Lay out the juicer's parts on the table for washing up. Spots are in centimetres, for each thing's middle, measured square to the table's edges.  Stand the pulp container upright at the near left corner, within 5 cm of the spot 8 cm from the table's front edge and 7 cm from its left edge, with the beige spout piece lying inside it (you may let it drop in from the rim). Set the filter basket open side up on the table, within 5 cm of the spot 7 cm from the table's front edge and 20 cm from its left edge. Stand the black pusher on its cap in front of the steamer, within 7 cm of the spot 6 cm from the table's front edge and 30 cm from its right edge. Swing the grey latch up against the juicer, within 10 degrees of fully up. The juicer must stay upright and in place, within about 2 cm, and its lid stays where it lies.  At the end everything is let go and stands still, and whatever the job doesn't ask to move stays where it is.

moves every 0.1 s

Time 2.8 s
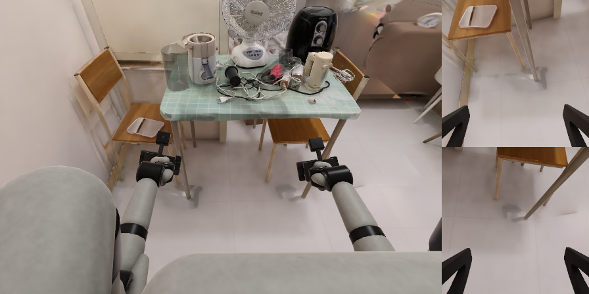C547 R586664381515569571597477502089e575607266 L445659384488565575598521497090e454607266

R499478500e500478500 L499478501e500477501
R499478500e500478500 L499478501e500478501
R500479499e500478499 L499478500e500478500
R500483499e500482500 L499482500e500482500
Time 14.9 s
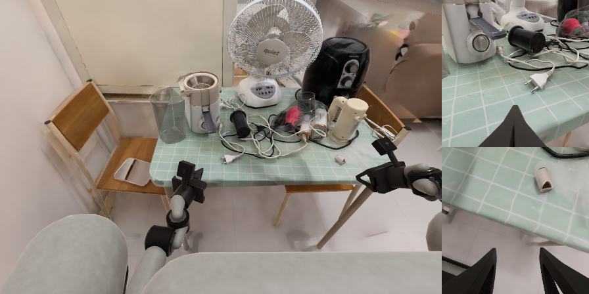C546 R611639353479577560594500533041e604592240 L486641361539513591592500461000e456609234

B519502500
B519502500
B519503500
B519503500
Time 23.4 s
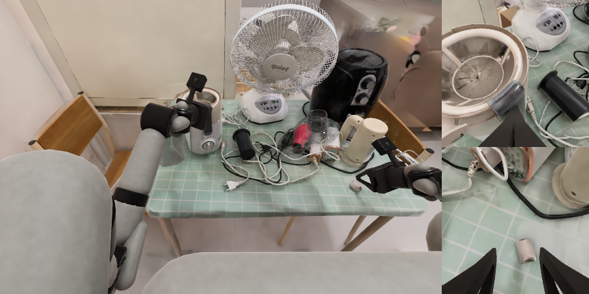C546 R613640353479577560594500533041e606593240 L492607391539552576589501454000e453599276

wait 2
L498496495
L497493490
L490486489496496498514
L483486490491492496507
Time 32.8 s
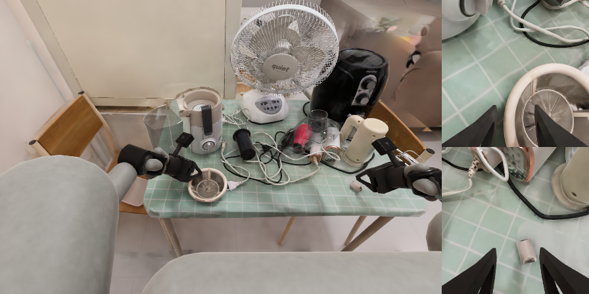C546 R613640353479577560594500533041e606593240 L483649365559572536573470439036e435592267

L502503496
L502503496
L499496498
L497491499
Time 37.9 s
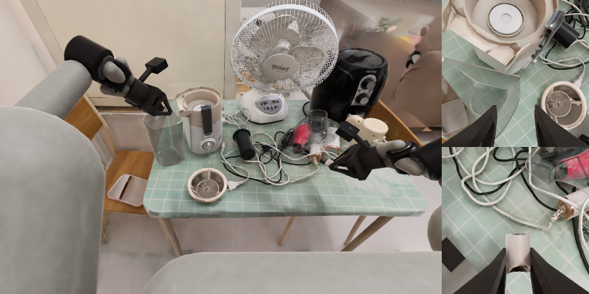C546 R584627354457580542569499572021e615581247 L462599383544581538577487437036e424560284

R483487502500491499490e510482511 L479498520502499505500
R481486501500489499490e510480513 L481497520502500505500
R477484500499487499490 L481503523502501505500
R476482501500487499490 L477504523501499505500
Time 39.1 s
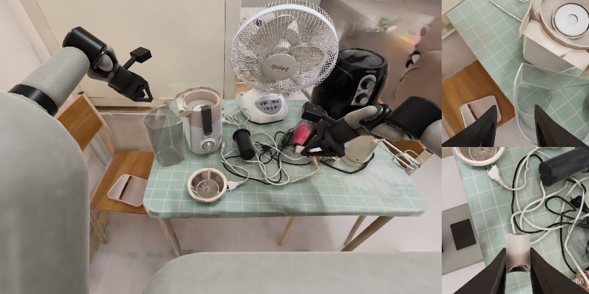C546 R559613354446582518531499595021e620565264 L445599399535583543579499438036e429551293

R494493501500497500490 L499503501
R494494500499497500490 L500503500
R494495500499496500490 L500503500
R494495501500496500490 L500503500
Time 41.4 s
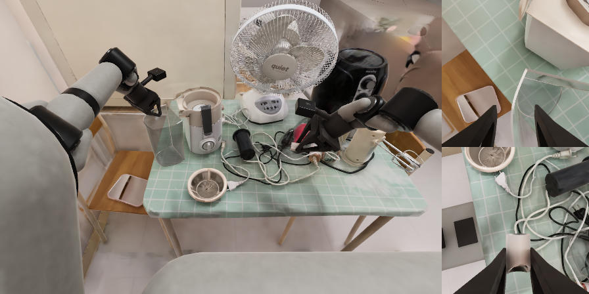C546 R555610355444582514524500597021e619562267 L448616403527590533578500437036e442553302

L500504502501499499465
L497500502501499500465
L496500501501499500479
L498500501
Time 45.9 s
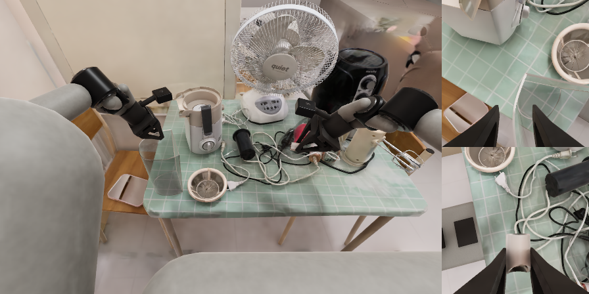C546 R555610355444582514524500597021e619562267 L457615373538590523553499415032e419550279

hold
L500496499
L500490500
L500477500
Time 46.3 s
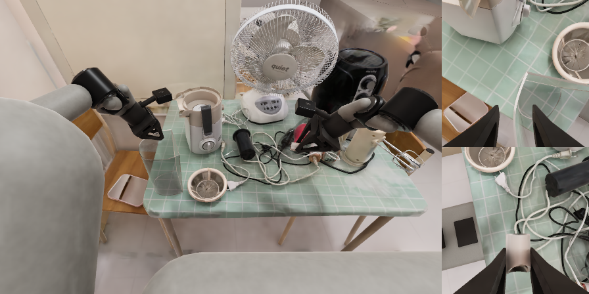C546 R555610355444582514524500597021e619562267 L457615373538590523554499416032e419550279

L500466500
L500464502
L499472502
L500486499
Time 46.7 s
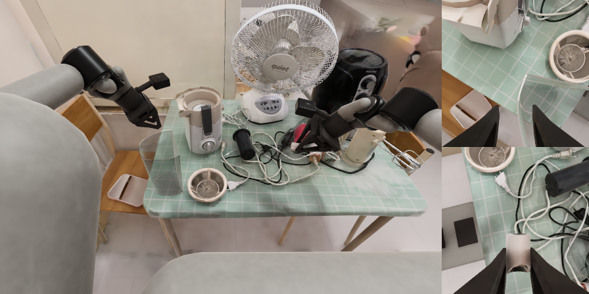C546 R555610355444582514524500597021e619562267 L457604374537590524554500416032e418545279

L500494498
L500497498
L500496498
L500496498
L500496498
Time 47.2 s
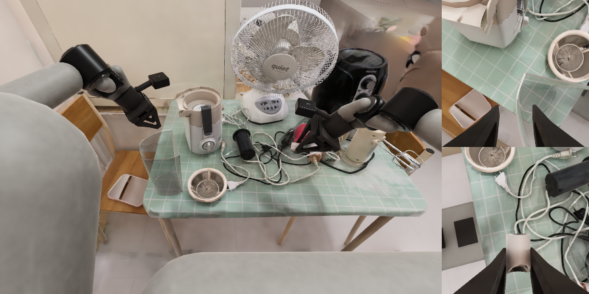C546 R555610355444582514524500597021e619562267 L456604374537590523554499416032e418545279

L500497499
L500498500
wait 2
R494498500500498500490 L495497500
R488498500500497500490 L489497499
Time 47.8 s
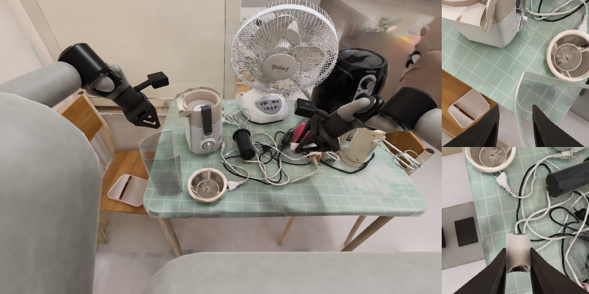C546 R554610354445582513523500597021e618562268 L456603373538590522553499416032e418544279

R476496501501494499490 L476495499501500500510
R465494502501493499490 L468493499501501500510
R470493503501494500490 L469497498500499501506
R471492504501494500490 L469498497499499501510
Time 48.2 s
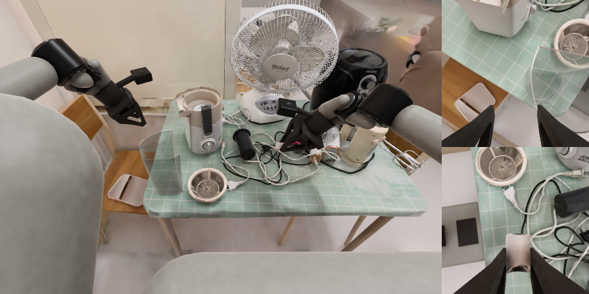C546 R543609355445583509515499599021e614564274 L446600373538590523553500415043e416541275

R468494504500493500490 L468497497499500500510
R459493502500492501490 L460495498500499501506
R461491504501493500490e482499524 L464495498500499501508
R461491503501492499490e481497524 L468496498500500501508
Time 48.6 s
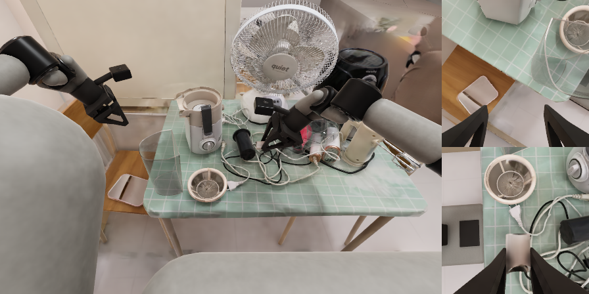C546 R531608355445583503506500600021e609565281 L435598372539589523553499415053e414539273

R462490504501492499490 L470497498
R461490505501492500490 L476498498
R460492503501492500490 L483500498
R460493502501492500490 L488500499
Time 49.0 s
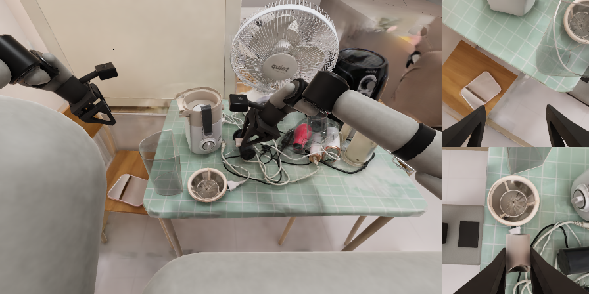C546 R517607356446584498495500600021e601565290 L427596371539589523553499415057e414537272

R459492502501492500490 L490501500
R460492502501492500490 L493501500
R459491501500491500490 L496501500
R459491501500491500490 L497501500
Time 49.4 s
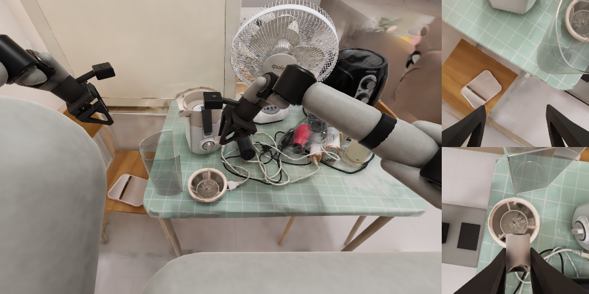C546 R501605357447584491484500599021e589564298 L425596371539589523553499415057e414537272

R459492502501492500490 L497501500
R458492500501492500490 L497501500
R459494500501493500490 L498501500
R458493500501494500490
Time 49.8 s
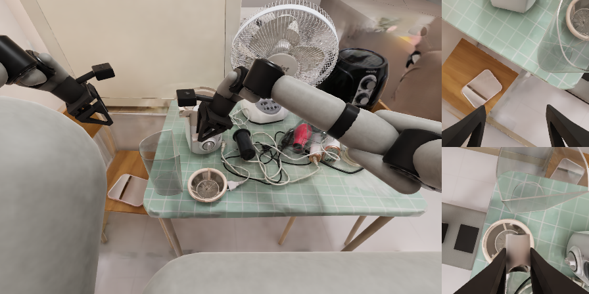C546 R488604358448585487476500597021e579563304 L425597371538590523553499415057e414537272

R458494499501494500490
R458495499501494500490
R459496499501495500490
R459496499500496500490
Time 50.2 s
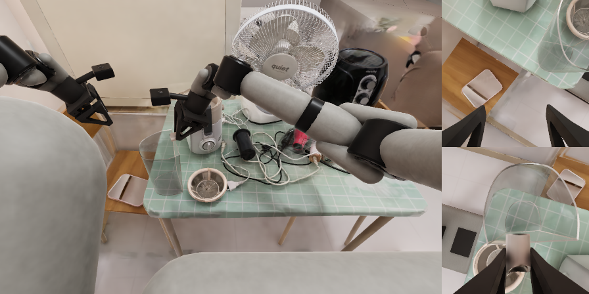C546 R471603359450585484470500595021e564561308 L425597371538590523553499415057e414537272

R473496497
R479503496
R482511497
R485517499
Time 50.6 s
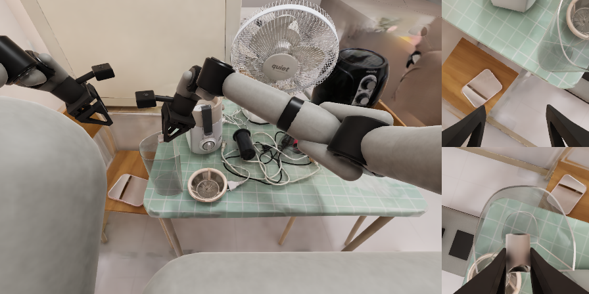C546 R464606359450585483468501595021e557561309 L425597371538590523553499415057e414537272

R484512496500498500490
R486508497
R490504498
R493505498
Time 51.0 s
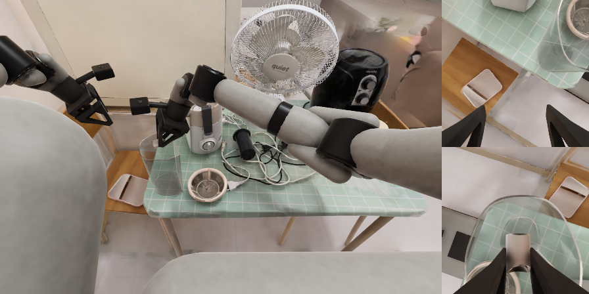C546 R460609358451585482467501594021e553562309 L425597371538590523553499415057e414537272

R495506498
R495508498
R495508498
R495507498
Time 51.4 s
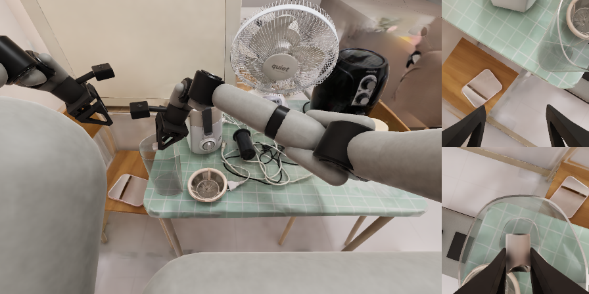C546 R459612358451585482467501594021e552563308 L425597371538590523553499415057e414537272

R496505498
R496502498
R497500499
R497500499
R497500499
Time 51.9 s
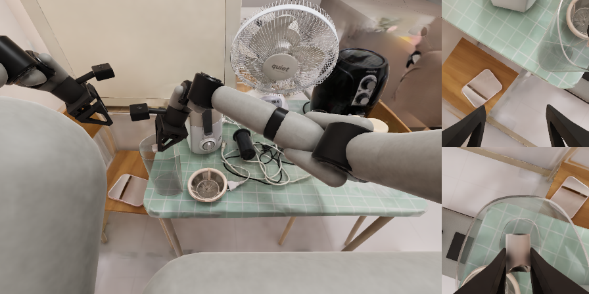C546 R459613358451585482467501594021e552563308 L425597371538590523553499415057e414537272

R498500499
R498500498
hold
hold
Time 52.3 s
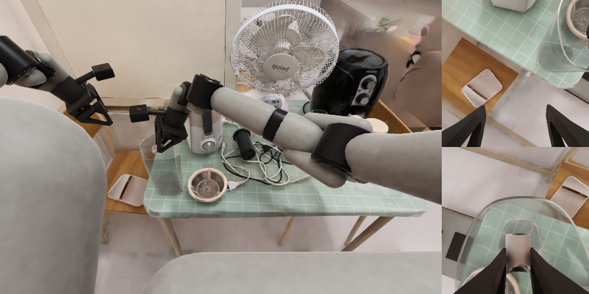C546 R459614357451585482467501594021e551564308 L425597371538590523553499415057e414537272

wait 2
R500499500501500500518
R500499500501500500518
R500499500500500500516
hold
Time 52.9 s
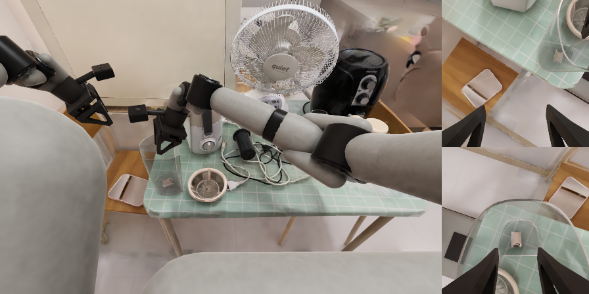C546 R458613357451585483466500594037e551564308 L425597371538590523553499415057e414537272

hold
hold
hold
R502493501
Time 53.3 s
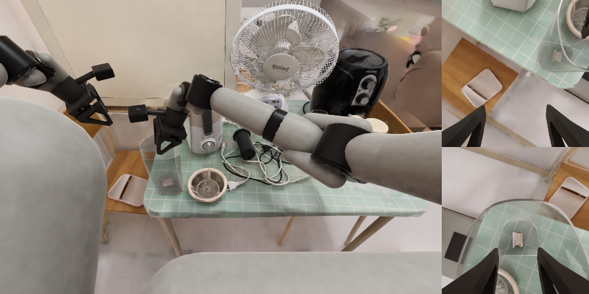C546 R458613357451585483467500594037e552563308 L425597371538590523553499415057e414537272

R504488502
R508475503
R513463506
R513466507
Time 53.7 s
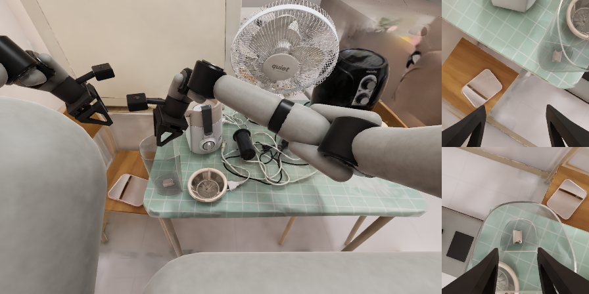C546 R460604358450585483466499594037e554561309 L425597371538590523553499415057e414537272

R510476505
R505488501
R503495501
R502498500
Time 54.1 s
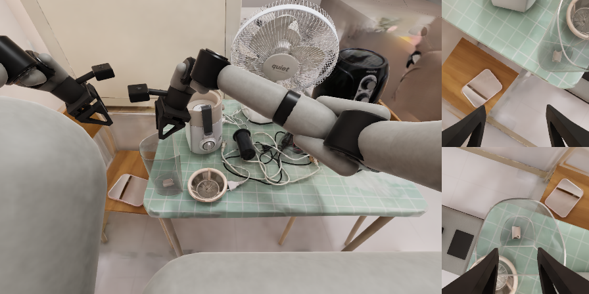C546 R462600359450585483466499594037e555559310 L425597371538590523553499415057e414537272

R501497500
R501497500
R501497501
R500498501
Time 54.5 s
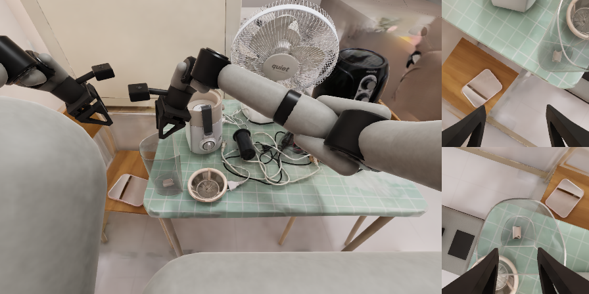C546 R462600359450585483466499594037e556558310 L425597371538590523553499415057e414537272

hold
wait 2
R504501502502498499500
R508503503504496498500
R516508506507493495506
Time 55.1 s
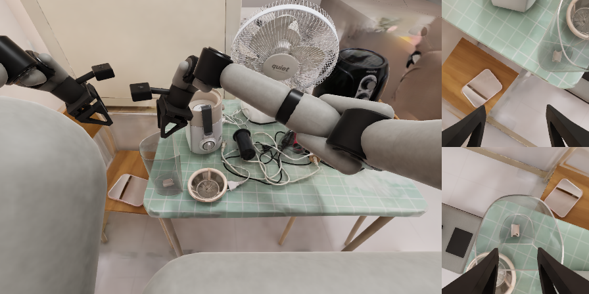C546 R464600360452586484463497593038e557558310 L425597371538590523553499415057e414537272

R521512508509491494506
R526515509512489492507
R529516511513488491505
R529516511513487491506
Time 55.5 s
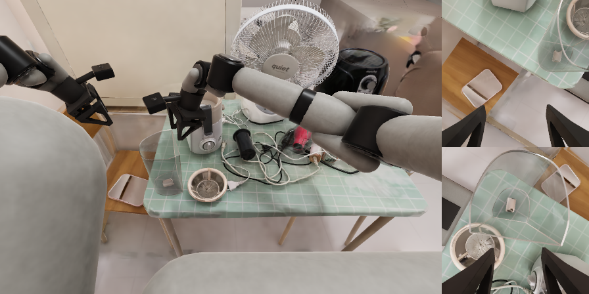C546 R472604363461591490451488586044e562556310 L425597371538590523553499415057e414537272

R528515511513487491505
R528516511514487491506e515487499
R527515511514487491505e514488499
R527512512514487491506
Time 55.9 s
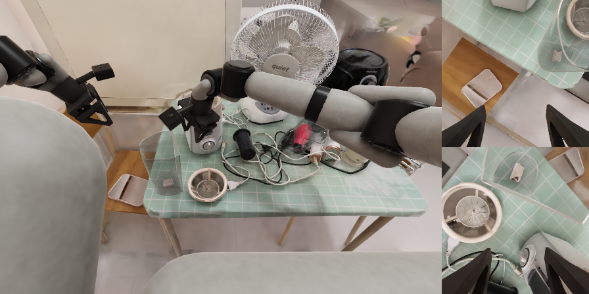C546 R482610366472596501433480572051e567552309 L425597371538590523553499415057e414537272

R528514513514487492505
R527515510513487492506
R527515510513487491505
R526513510513487491506
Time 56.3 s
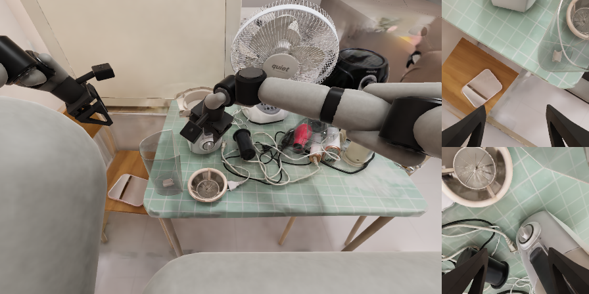C546 R494616372483597516418477552058e573550308 L425597371538590523553499415057e414537272

R525512510513487492500
R525513510514486492506
R525513510514486492505
R525513509513486492506
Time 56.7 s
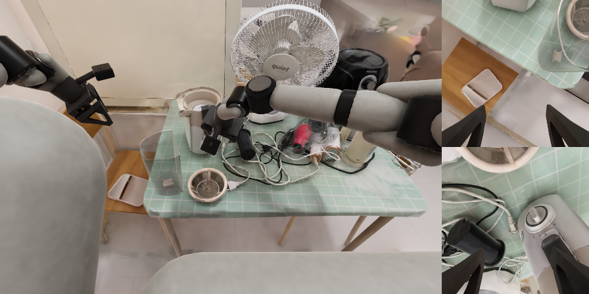C546 R503620376489594532408478532064e577548306 L425597371538590523553499415057e414537272

R526513509512487491500
R527513509513487491506
R526514509513486492505
R528515509512486492507
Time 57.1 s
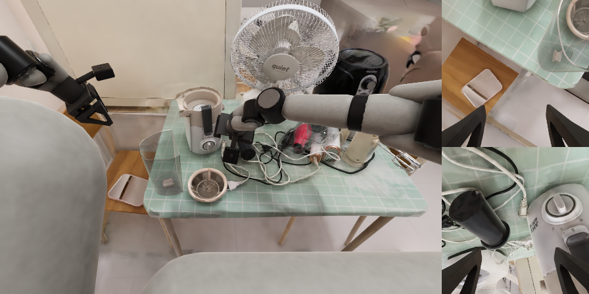C546 R513625381491587548402485510070e581546305 L425597371538590523553499415057e414537272

R526514508511488492505
R519510505507493494500
R515508504506494495505
R513507505506493496505
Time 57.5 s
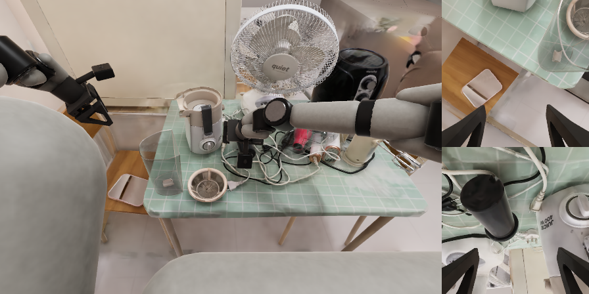C546 R518628383492583556400491499075e583546304 L425597371538590523553499415057e414537272

R515509504506493496500
R515508503505495496500
R511507501503496497500
R508506501502496498500
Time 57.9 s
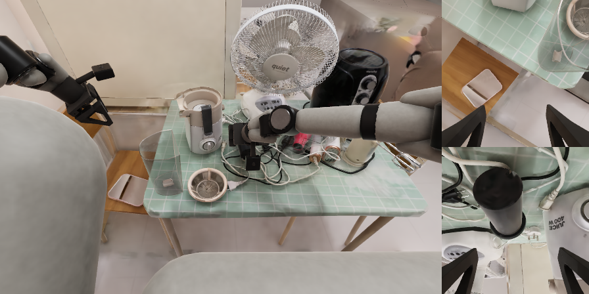C546 R523630385491579561401496491077e584546303 L425597371538590523553499415057e414537272

R509506501503496498500
R509507500503496497500
R509507500502497497500
R506506500501498498500
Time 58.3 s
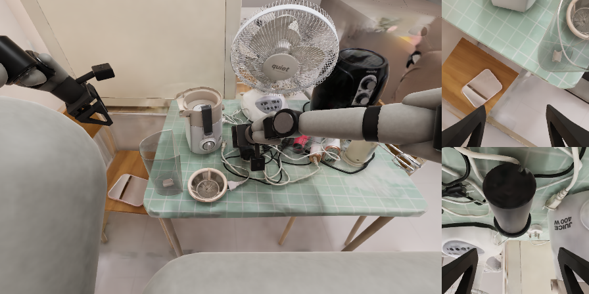C546 R526631387491576564401499487077e585546303 L425597371538590523553499415057e414537272

R504505498
R502504497
R502503497
R502503498
R502504497
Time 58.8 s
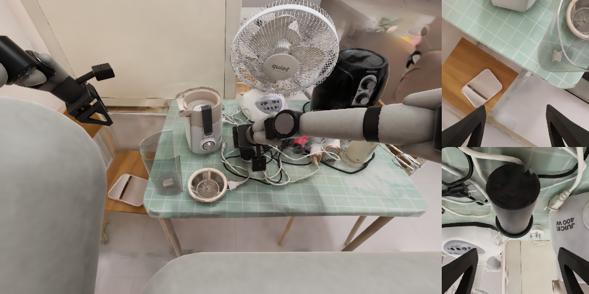C546 R526631387491576564401499486077e585546302 L425597371538590523553499415057e414537272

R501502498
hold
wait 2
R500505501501499500500
R500510503
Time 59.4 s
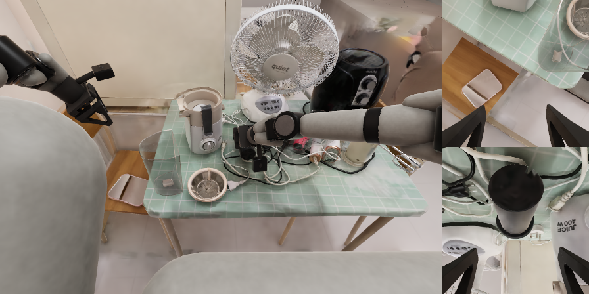C546 R527632387490576565401500485077e585546302 L425597371538590523553499415057e414537272

R500521505502500500500
R497528507504500501500
R491529506503500502500
R492527506
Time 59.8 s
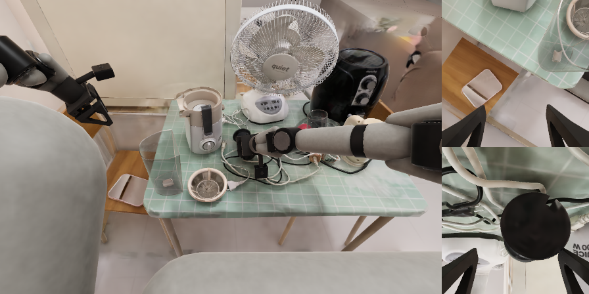C546 R530643390492573568401502487077e582554303 L425597371538590523553499415057e414537272

R492520509
R491515511
R491509508
R492506504
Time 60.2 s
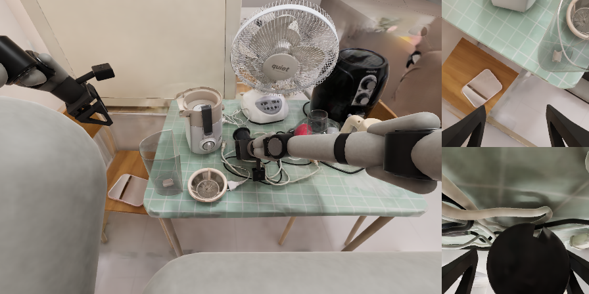C546 R530651393492573568401501487077e575560304 L425597371538590523553499415057e414537272

R493501503501500501460
R495498502501500501460
R495497501500500501460
R496497501500500501460
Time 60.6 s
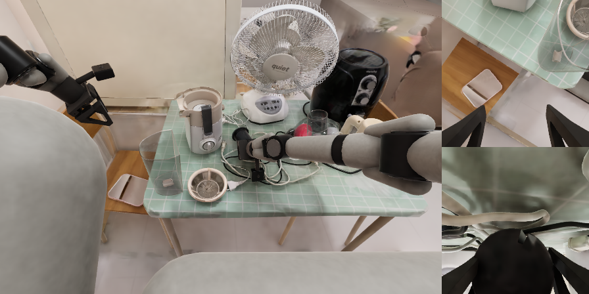C546 R529651393492573568401501486056e574560304 L425597371538590523553499415057e414537272

R496497501500500501460
R496497501500500501460
R496490501
R497483501
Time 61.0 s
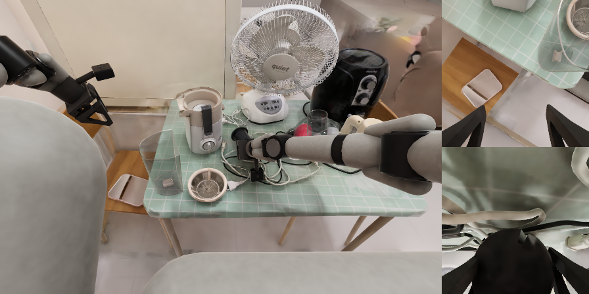C546 R527650393490573568401500486056e575559304 L425597371538590523553499415057e414537272

R499467501
R503454503
R510459504
R509471503
